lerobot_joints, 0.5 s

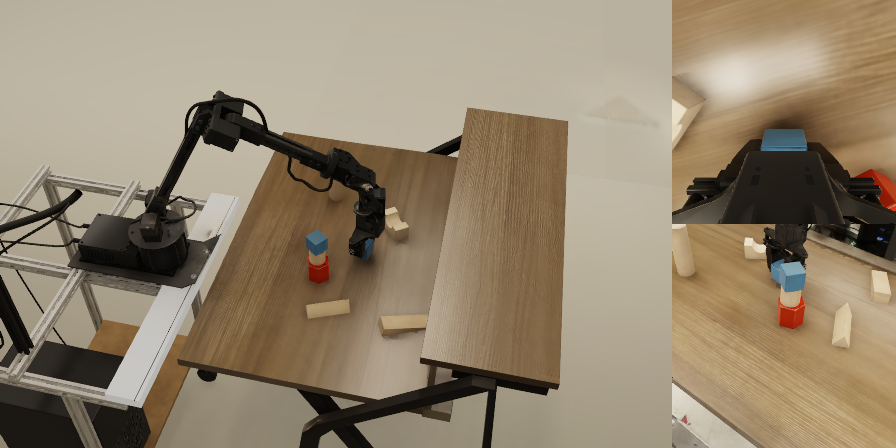R joints 14 30 0 2 62 26, 367 84 28, -1 0 -100, -25 -97 0, 30. Camera 548 -877 1057, -17 69 -70, 97 23 0
{"j1.pos": 13.8, "j2.pos": 29.7, "j3.pos": 0.5, "j4.pos": 2.1, "j5.pos": 61.8, "j6.pos": 26.4, "grip.pos": 59}

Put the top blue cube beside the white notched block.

{"j1.pos": 14.2, "j2.pos": 29.6, "j3.pos": 0.8, "j4.pos": 2.2, "j5.pos": 61.6, "j6.pos": 26.7, "grip.pos": 35}
